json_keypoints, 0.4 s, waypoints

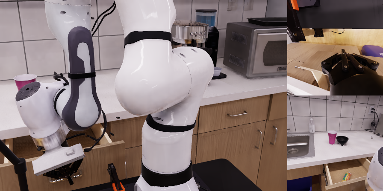R 285 197 88, 14 -25 -96, 0 97 -25, 0. Camera -532 246 666, 88 -32 -35, -34 -94 0
{"arm": {"points": [268.5, 226.5, 203.2, 285.4, 187.2, 90.6, 285.3, 206.5, 85.6]}}

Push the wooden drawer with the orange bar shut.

{"arm": {"points": [309.6, 236.5, 175.3, 330.1, 194.1, 64.5, 330.2, 213.8, 58.8]}}
